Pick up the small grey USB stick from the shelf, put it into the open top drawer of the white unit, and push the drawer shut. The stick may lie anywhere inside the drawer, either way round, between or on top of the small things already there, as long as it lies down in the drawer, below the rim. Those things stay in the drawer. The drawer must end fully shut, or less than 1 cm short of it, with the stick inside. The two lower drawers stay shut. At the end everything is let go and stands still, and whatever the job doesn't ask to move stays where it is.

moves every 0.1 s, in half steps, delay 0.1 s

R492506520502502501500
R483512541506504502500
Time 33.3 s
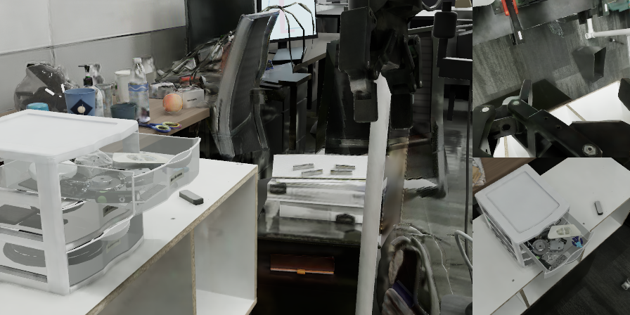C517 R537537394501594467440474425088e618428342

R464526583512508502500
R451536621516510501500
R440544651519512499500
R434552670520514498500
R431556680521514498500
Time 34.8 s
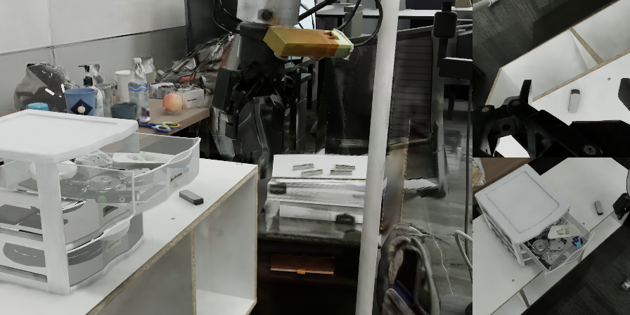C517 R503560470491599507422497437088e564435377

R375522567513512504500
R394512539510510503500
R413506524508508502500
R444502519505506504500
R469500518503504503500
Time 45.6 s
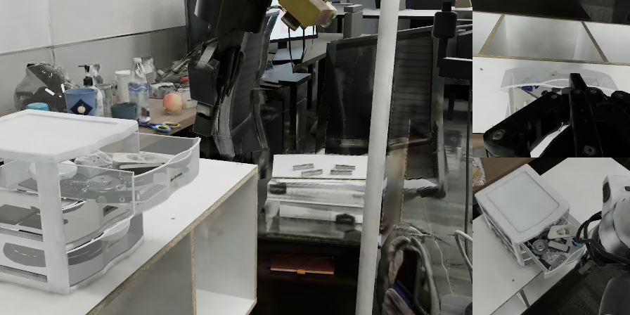C517 R492543412477597507468499405000e593424354

R496566505503510503500
R488560511502506501500
R486540510
R487522509
R488510507
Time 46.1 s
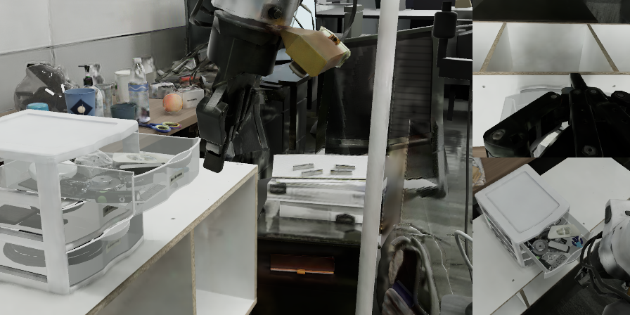C517 R493552413477597509465500406000e590424355

R486502506
R486500506
R486500506
R488500505
R493502504
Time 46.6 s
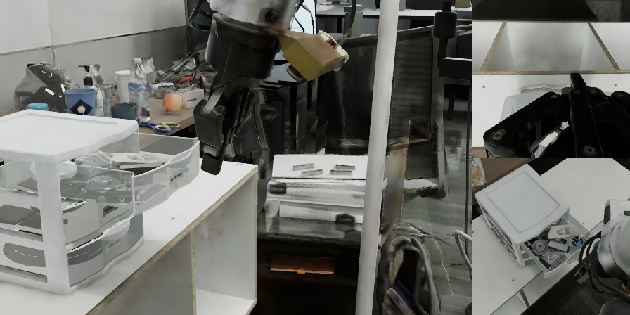C517 R492552413476597509465500407000e588424356

R497504503
hold
hold
hold
hold
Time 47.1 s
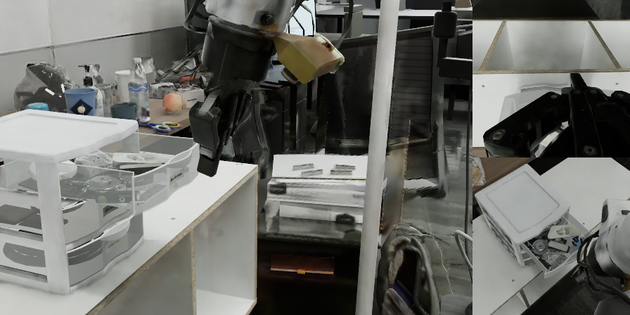C517 R491553413476597509464500407000e587424356

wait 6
R489496503
R474496509
R458496514
R446500519
R434506524
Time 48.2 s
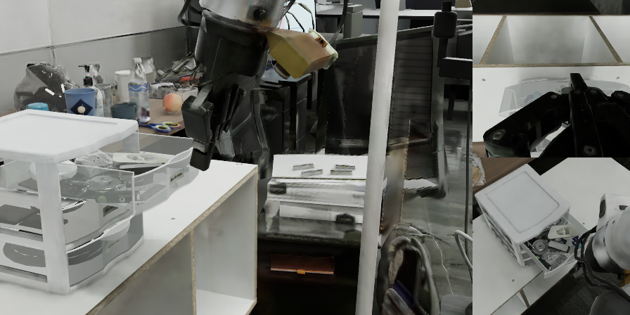C517 R487551415475596510464500407000e585425357

R423508527
R416508529
R414508530
R421508526
R430508523
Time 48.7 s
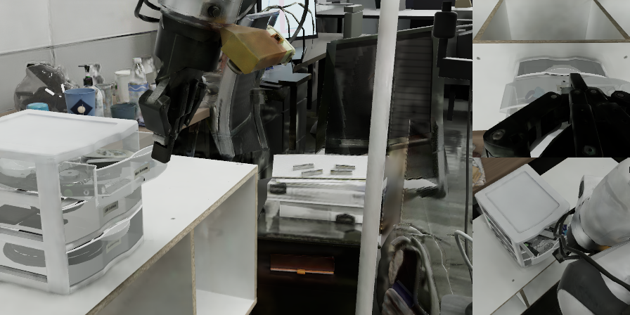C517 R474550420474596510464500407000e575427361

R445508517
R454506513
R470506508
R482504503
R490504497
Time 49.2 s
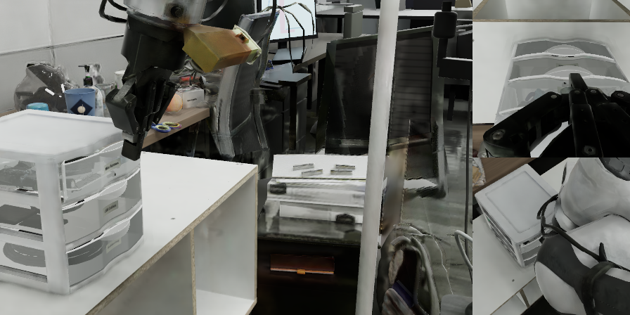C517 R467551423474596510464500407000e569429364

R495502496
R497502495
R497502495
R497502495
hold
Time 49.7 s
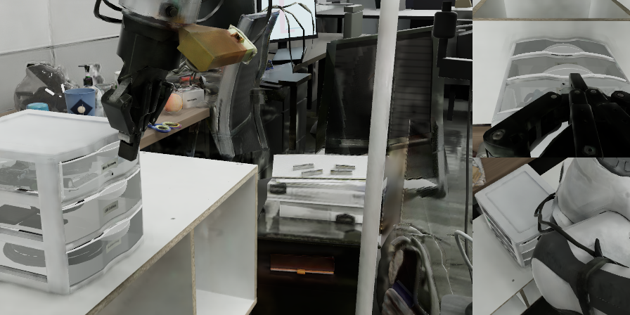C517 R466551423475597509464500407000e568429364

hold
R501502502
R503500503
hold
hold
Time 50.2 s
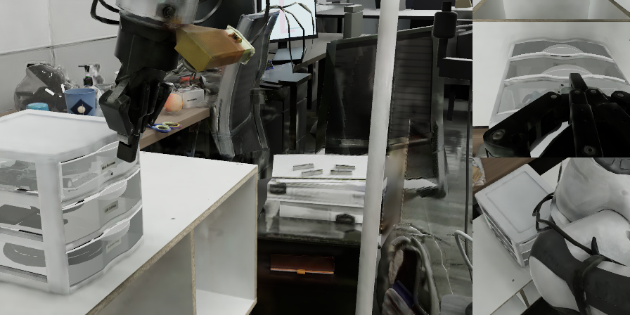C517 R466551423476597509464500407000e567430364

hold
hold
hold
R519494491502500501514
R539490482502500501509
R569468471502500501540
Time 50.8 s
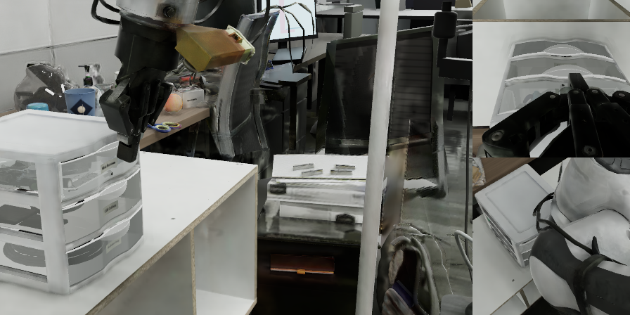C517 R466552423476597509464500407011e570429363

R598446459502500501532
R605426457502498501540
R606418455502498501540
R589428460502498501540
R573444468504500501540
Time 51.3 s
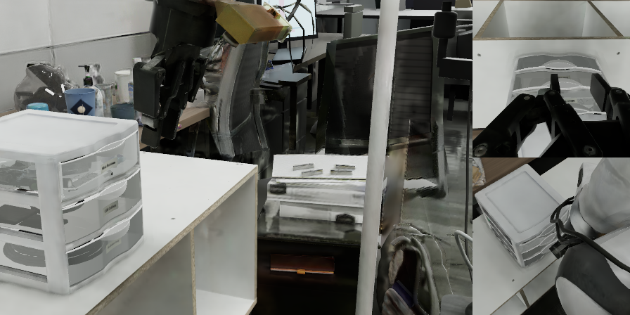C517 R479542417476597508464498407048e582425358

R553470478504500499540
R539488489504500499532
R528498496502500499523
R521502500503500497515
R518502501505500497506
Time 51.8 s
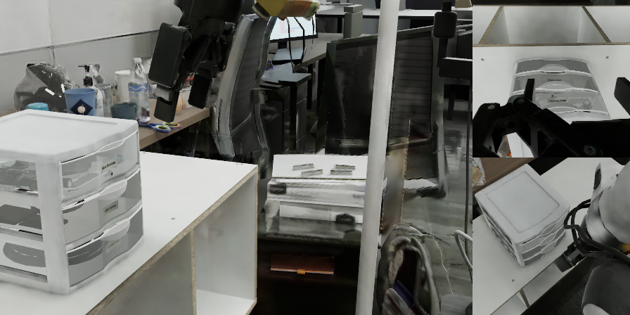C517 R483538414475597508464498407089e591424354

R518500501
R515498500
R511496499
R504496499
hold
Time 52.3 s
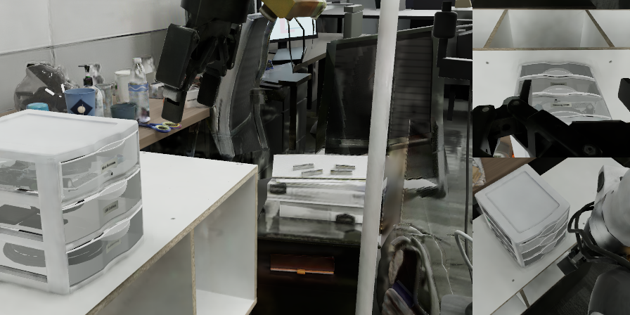C517 R486538415476597509464500407088e592424354

hold
hold
R498502501
R498502501
R497502503
R497502503
R497502503
R498502501
R496502501
R498502501
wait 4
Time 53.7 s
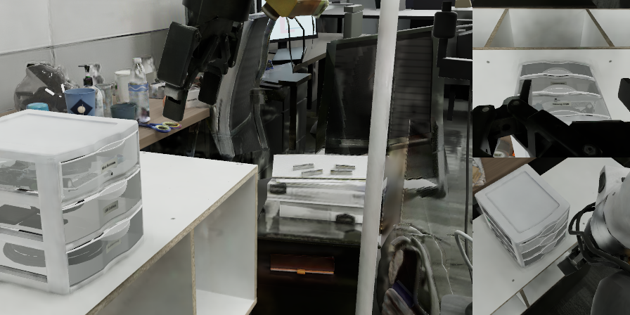C517 R486538415476597510464501407088e593424353

hold
hold
hold
hold
hold
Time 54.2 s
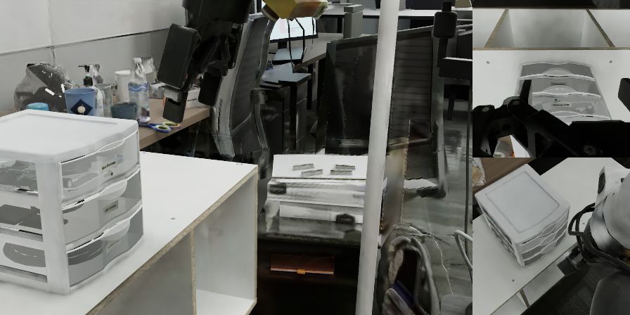C517 R486538415476597510464501407088e593424354

done
